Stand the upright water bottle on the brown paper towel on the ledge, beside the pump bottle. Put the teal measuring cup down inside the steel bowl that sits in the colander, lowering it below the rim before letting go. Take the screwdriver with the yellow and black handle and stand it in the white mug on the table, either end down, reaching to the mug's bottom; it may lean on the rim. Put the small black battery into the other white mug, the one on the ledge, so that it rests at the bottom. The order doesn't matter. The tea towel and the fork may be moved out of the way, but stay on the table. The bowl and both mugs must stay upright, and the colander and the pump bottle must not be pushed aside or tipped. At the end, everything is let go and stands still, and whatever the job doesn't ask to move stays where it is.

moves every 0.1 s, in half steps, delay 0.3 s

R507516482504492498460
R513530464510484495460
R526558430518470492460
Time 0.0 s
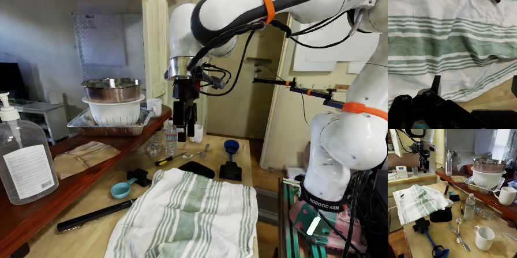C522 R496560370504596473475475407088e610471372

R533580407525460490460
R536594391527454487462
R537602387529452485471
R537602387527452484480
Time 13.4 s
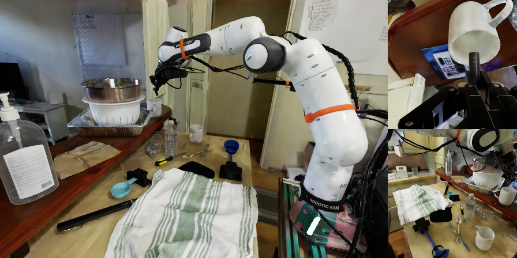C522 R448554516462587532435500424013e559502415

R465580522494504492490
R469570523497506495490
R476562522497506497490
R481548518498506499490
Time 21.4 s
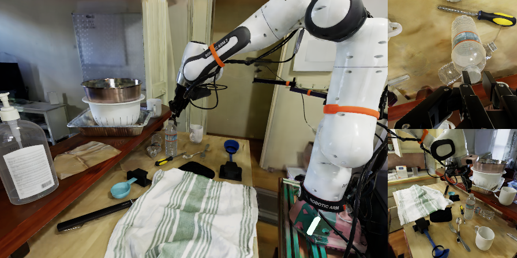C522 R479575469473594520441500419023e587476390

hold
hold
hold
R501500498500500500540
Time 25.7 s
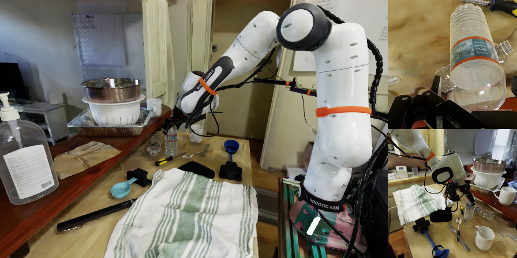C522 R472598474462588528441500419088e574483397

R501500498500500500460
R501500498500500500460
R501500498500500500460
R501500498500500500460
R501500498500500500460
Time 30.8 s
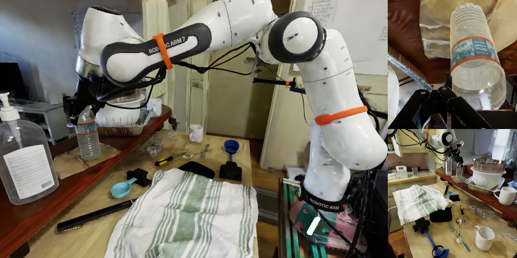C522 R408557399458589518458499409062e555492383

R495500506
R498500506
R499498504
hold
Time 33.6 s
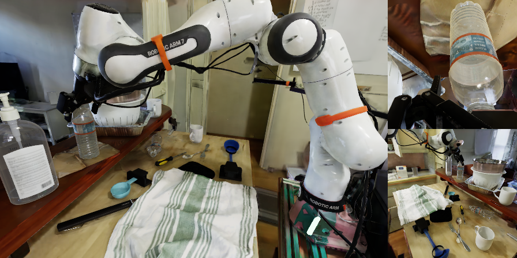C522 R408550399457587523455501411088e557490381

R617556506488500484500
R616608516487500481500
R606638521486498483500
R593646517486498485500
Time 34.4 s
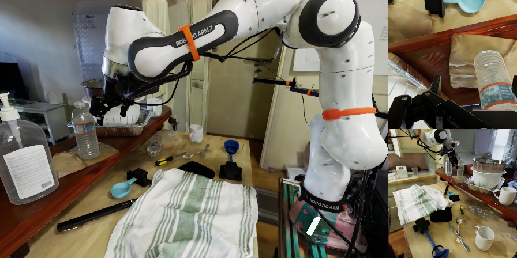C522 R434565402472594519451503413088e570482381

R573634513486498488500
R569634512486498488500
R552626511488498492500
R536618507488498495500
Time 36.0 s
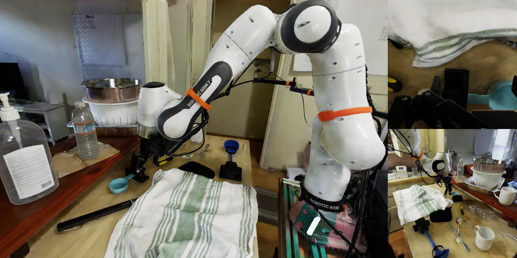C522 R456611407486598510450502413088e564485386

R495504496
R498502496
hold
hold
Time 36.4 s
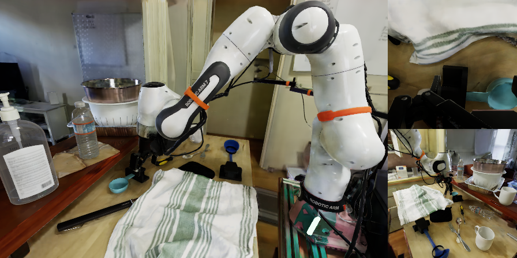C522 R455612407485598509450501413088e564486386

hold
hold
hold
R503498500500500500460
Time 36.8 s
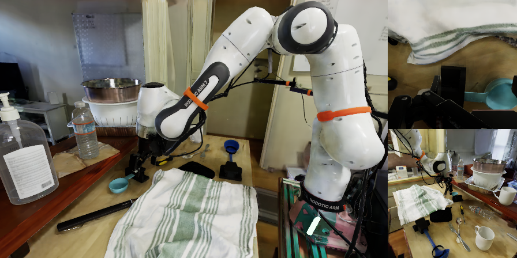C522 R455612407485598509450500413088e563486386

R503498500500500500460
R503498500500500500460
R503498500500500500460
R503498500500500500463
R503498500500500500472
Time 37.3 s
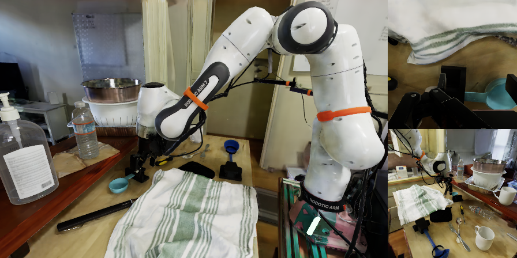C522 R455612407485598509450500413067e563486386

R503498500500500500481
R503498500500500500490
hold
hold
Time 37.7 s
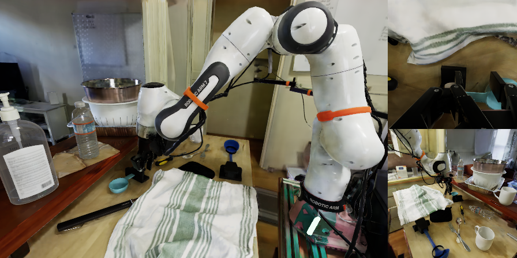C522 R455612407485598509450500413031e563486386

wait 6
R488506516508502512500
R475512534517506526500
R474534539519508527500
R478558534516508522500
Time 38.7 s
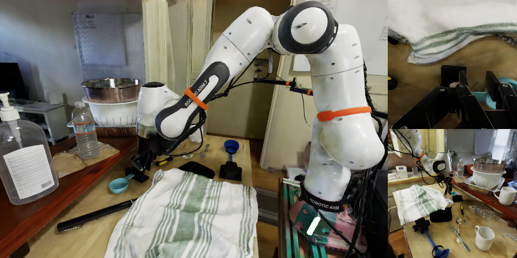C522 R453612408482598510450499413030e563486386

R481570516509506514500
R479576509505504507500
R479570506505502504500
R476560506
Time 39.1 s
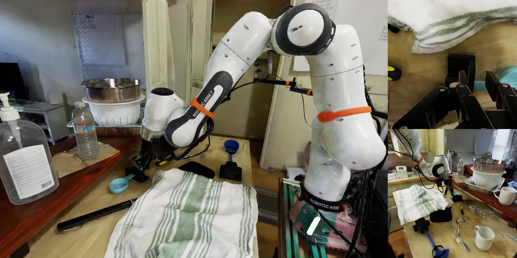C522 R452616412472595516448499414030e561487386

R476542506504502501500
R476526506
R476514506504502501500
R478510504506502502500
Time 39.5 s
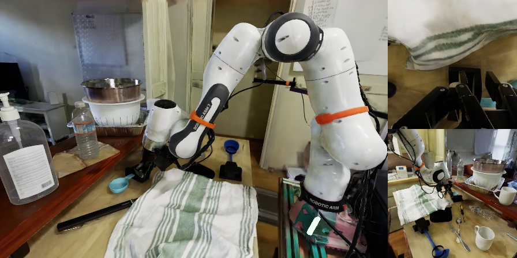C522 R452624413472595516448499414030e557491387

R480510504506502502500
R482512503504502501500
R485512503
R487510502
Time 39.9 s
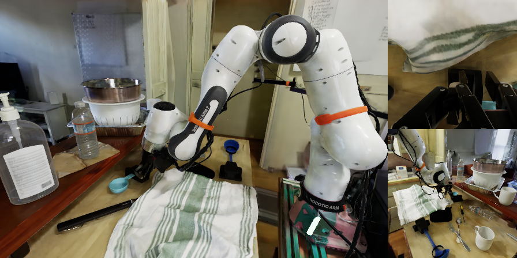C522 R451625413471594516448499415030e556492387

R492506503
R497502503
hold
hold
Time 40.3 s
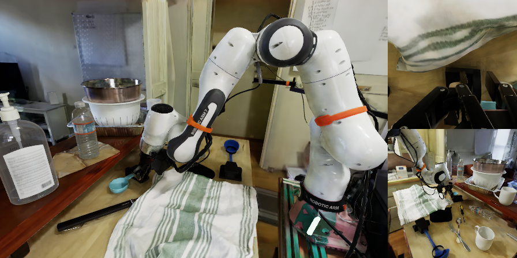C522 R449626413471594518448500415030e554493386

R503498500
R504498498
R504498498
R504498498
R504498498
R504498498
R504498498
R504498498
R504498498
R504498498
R504498498
R504498498
R504498498
R504498498500500500471
R503498500500500500471
R501498498500500500473
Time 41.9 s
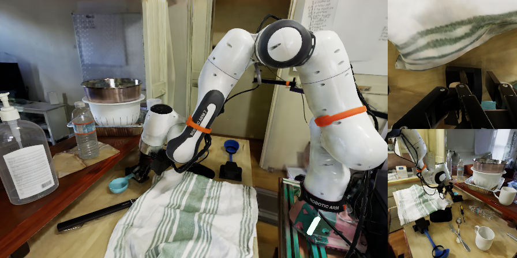C522 R449626413471594518447500415030e554494386

R500500500500500500482
R500502500501500498488
R500504500501500498489
R502506501501500498489
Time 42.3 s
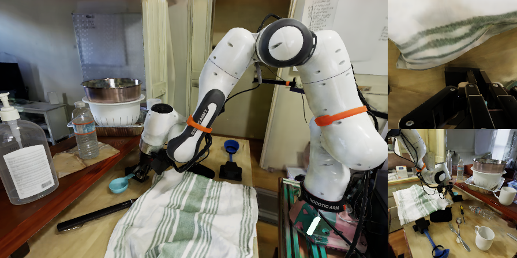C522 R449626413471594518447500415012e554493386

R502506501
R502506501
R502506501
R502506501
R502506501
R502506501
R502506501
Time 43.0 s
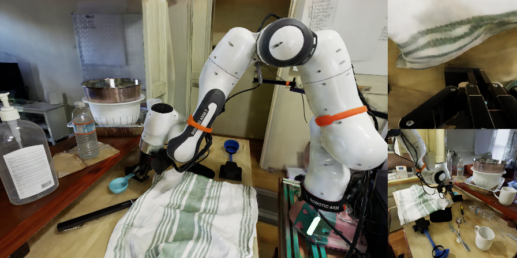C522 R449625413471594518448500415011e555493386

R502506501
R517490496
R532474493
R549458489
R563444488
R570430489
R567416490
R570386487
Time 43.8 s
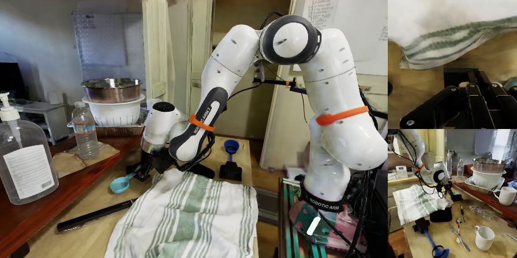C522 R453623412471594518448500415010e558490385

R577364485502498501491
R585344481504488501491
R595334476507478501491
R588326481509470502491
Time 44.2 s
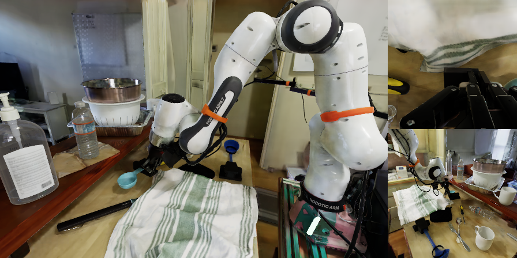C522 R462610410471594519448501415010e573481383

R577322487511466502491
R552320501513464503491
R531318511513462503491
R504322522513462503491
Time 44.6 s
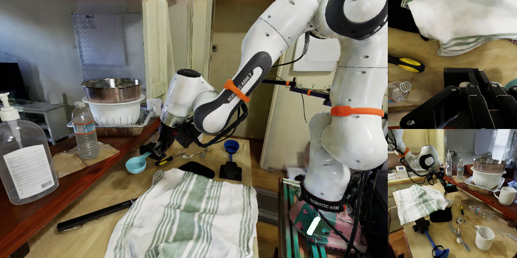C522 R471590409468593520457505410010e590474380

R485326532511462502491
R462330544511464502491
R445334548511464502491
R432340554511464502491
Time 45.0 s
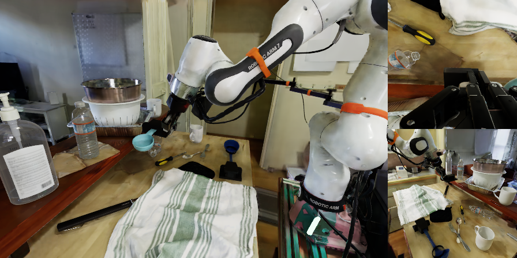C522 R475563413463590522475512404010e608471377

R423344558513464501491
R415352567513464501491
R406358575516464500491
R397372585516464500491
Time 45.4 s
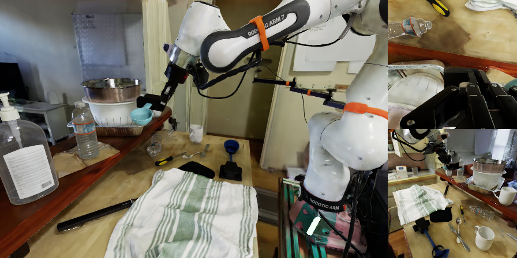C522 R469543420459588522488518402010e610472378

R392380594516464500491
R387392603516464500491
R383400613518462500491
R381412619518464500491
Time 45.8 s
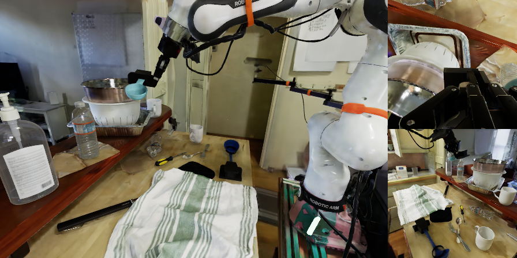C522 R460525433455586522503526404010e603472381

R381424625520464501491
R383440623517468502491
R385452620517470502491
R385468605514476502491
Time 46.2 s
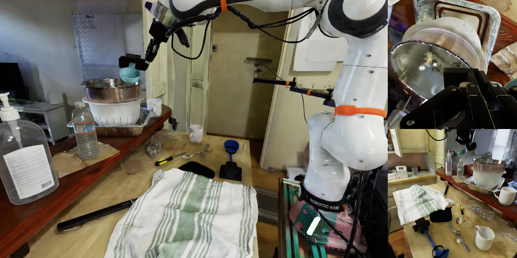C522 R448513449451584522517534408010e588475385

R384480590511480502491
R391492567509484502491
R397498551506486502491
R423494531503488503491
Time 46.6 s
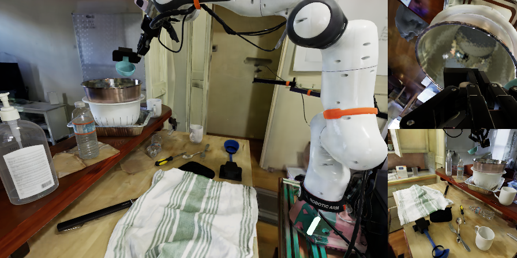C522 R434510466450583523527540412010e569484391

R445488518500490506491
R465482510500492506491
R478478504499492507491
R484478500498492506491
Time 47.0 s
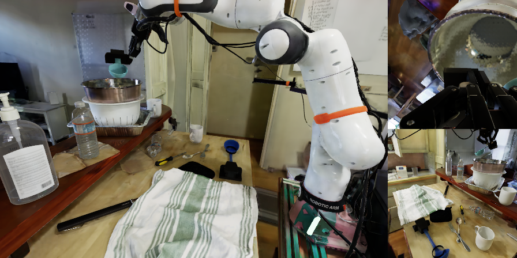C522 R426513471450583524529542414010e559491396

R487480499498492506491
R489484501499492504491
R490486502500494503491
R493490499
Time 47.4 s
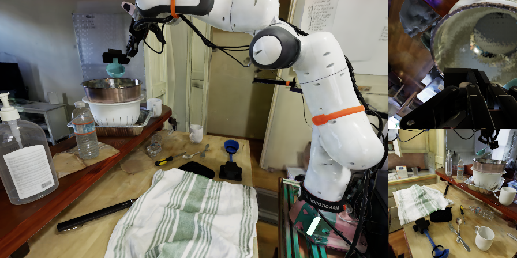C522 R424511471449583523530542414010e557494398

R494494498
R497498497
hold
hold
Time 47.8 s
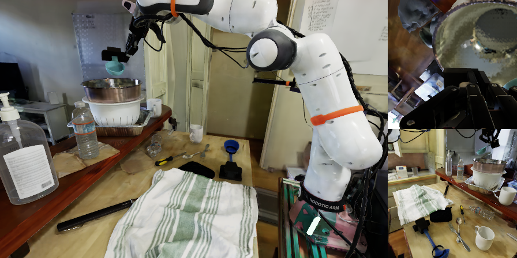C522 R423510471447582522531542415010e556495399

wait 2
R493520502
R482538506
R471560509
R461572514
R454576516
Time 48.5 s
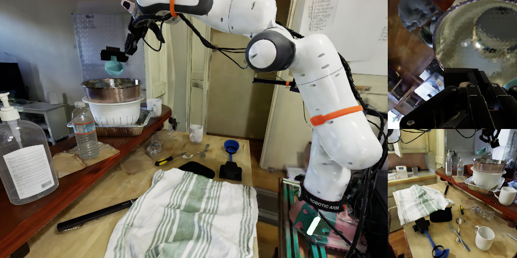C522 R422512471448583521532542415010e554497399

R453576518502498504491
R459572517
R464566517
R471556515500498503491
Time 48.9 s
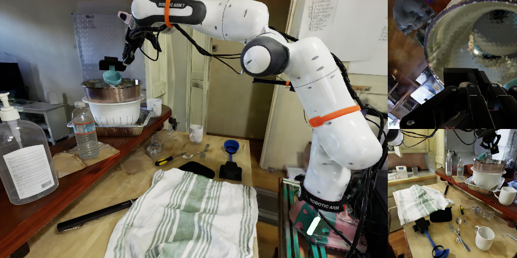C522 R418523472449584521532541415010e552500400

R478552513
R484548510500498500491
R486546509501500498491
R488546508
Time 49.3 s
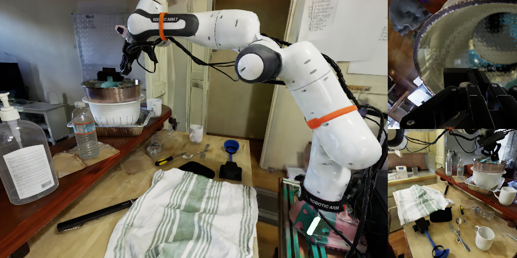C522 R414534474450584519534539415010e549504402

R488548508501500498491
R488550508501498498491
R489552509500498497491
R489550509
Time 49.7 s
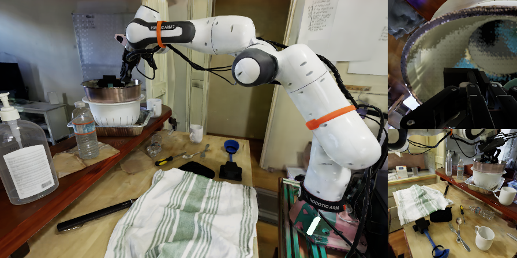C522 R414541475452586518535538414010e547507403

R489546509501500498491
R491530508
R489514506
R490500505
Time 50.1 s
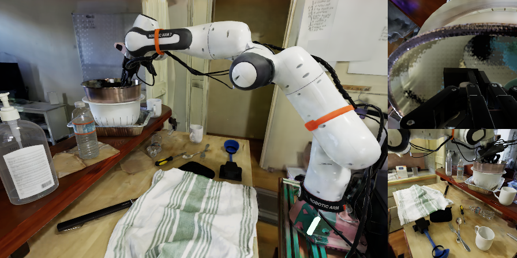C522 R414550475455588517537535414010e546509404

R490494505
R490492505
R490494505
R492496503
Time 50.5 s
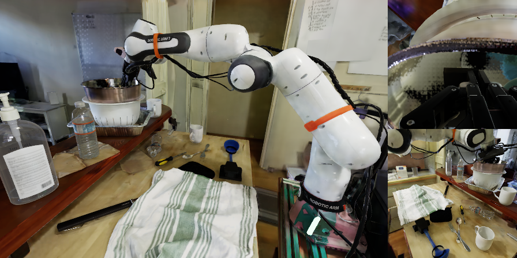C522 R414552476456588517537535414010e545510404

R496500502
hold
hold
hold
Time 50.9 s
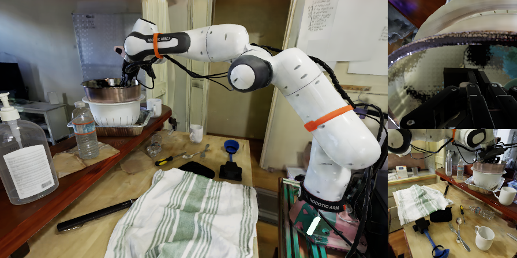C522 R412551476454587518536536414010e545511404

hold
hold
hold
R503500500501500498529
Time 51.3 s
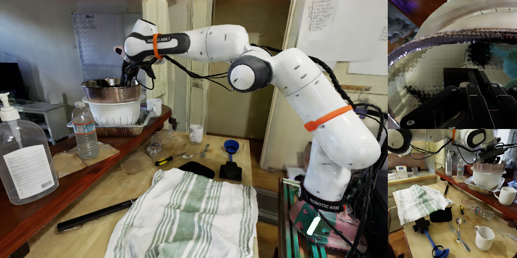C522 R412551476454587518536537414010e545511404

R503500500500500500529
R503500500498500499528
R503502500498500499519
R504502498498500499510
hold
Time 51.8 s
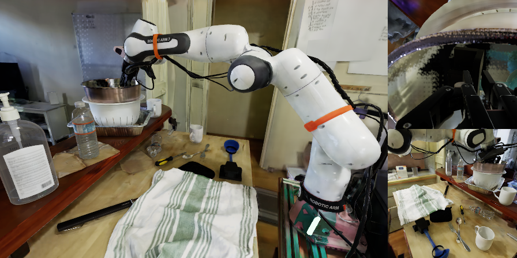C522 R412551476454587518536537415028e545511404

R503502497
R503502497
hold
hold
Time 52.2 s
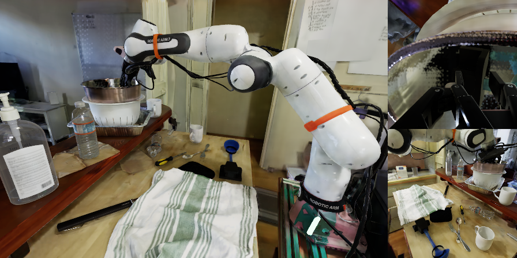C522 R412552476454587518536537414038e545511404

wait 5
R501472498502500501500
R501446496503500505500
R501414493503500508500
R504394490504500511500
R506386487504500511500
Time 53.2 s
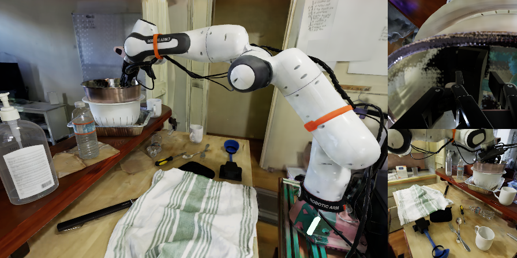C522 R412549476453586518536537415038e546509404

R509388484505502510500
R520388477505502507500
R529386470
R544388464500500500500
